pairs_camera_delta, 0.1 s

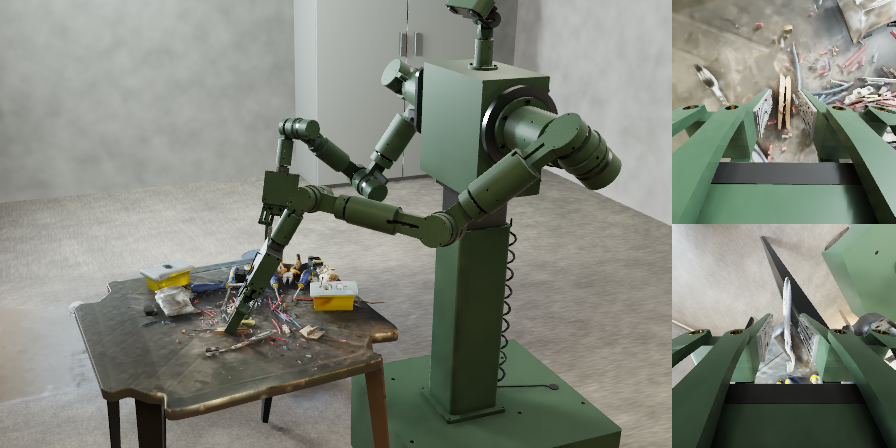R -180 64 2275, -12 99 7, 92 14 -38, 33. L -239 230 1811, -48 83 28, -3 -34 94, 33. Camera 860, 0 -94 -34

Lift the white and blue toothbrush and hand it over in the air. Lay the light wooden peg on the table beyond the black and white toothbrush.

R: position x=+0 y=+0 z=+0 rotation rx=+0.0 ry=-0.4 rz=-0.2 grip=-5 | L: position x=+0 y=+0 z=+0 rotation rx=+0.0 ry=+0.1 rz=+0.0 grip=-3
